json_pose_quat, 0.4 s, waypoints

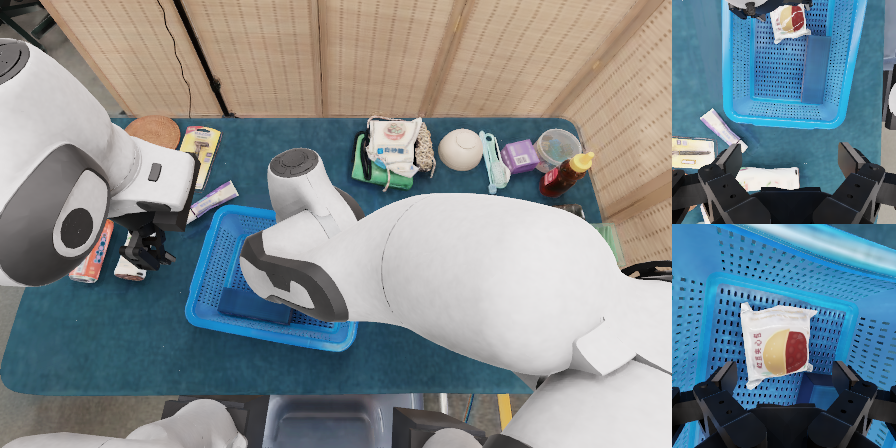R 342 70 87, -23 -4 -97, -96 -15 24, 85. L 329 262 323, 1 0 -100, -100 -3 -1, 85. Camera 163 -5 839, 36 4 -93, 11 -99 0
{"right": {"position": [0.342, 0.070, 0.087], "rotation": [0.091, 0.754, -0.646, -0.076], "gripper": 0.085}, "left": {"position": [0.329, 0.262, 0.323], "rotation": [0.003, -0.717, 0.697, -0.002], "gripper": 0.085}}

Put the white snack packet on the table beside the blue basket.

{"right": {"position": [0.340, 0.069, 0.032], "rotation": [0.091, 0.755, -0.645, -0.079]}}
